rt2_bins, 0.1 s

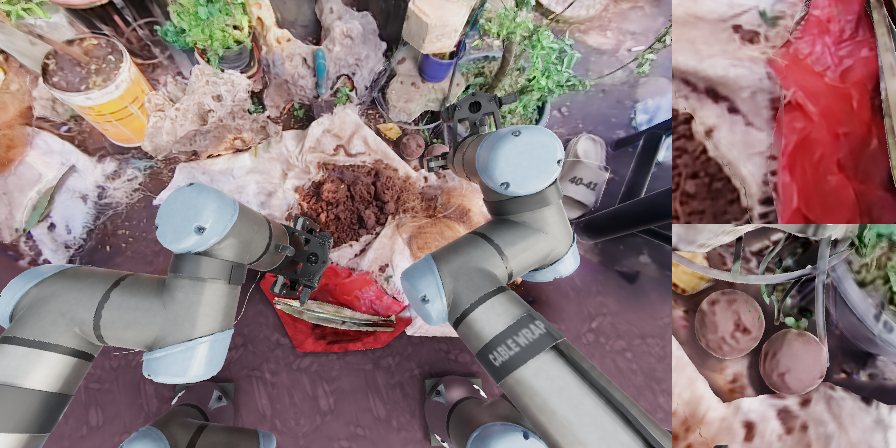R 558 -285 207, 47 -20 -86, 6 -96 26, 77. L 337 29 179, -5 -32 -95, -95 31 -5, 77. Camera 273 -17 735, 25 -1 -97, -2 -100 0

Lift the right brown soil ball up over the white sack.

0 135 125 114 125 129 129 31 146 132 139 111 130 121 0
